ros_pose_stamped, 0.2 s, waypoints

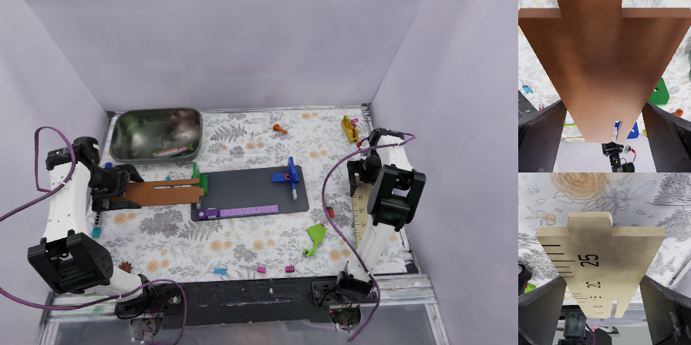R 323 -426 50, -13 2 -99, -11 -99 0, 80. L 290 326 183, 8 -13 -99, 100 4 8, 80. Camera -81 -27 966, 48 -3 -88, -4 -100 1
right_pose: {position: {x: 0.3231, y: -0.4257, z: 0.0495}, orientation: {x: -0.996, y: 0.053, z: 0.066, w: 0.005}}
right_gripper: {position: 0.0799}
left_pose: {position: {x: 0.2899, y: 0.3263, z: 0.1825}, orientation: {x: 0.693, y: 0.716, z: -0.019, w: 0.075}}
left_gripper: {position: 0.0797}

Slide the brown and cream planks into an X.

right_pose: {position: {x: 0.3136, y: -0.4152, z: 0.0795}, orientation: {x: -0.997, y: 0.052, z: 0.062, w: 0.005}}
right_gripper: {position: 0.0392}
left_pose: {position: {x: 0.2899, y: 0.3263, z: 0.1825}, orientation: {x: 0.692, y: 0.718, z: -0.020, w: 0.074}}
left_gripper: {position: 0.0389}
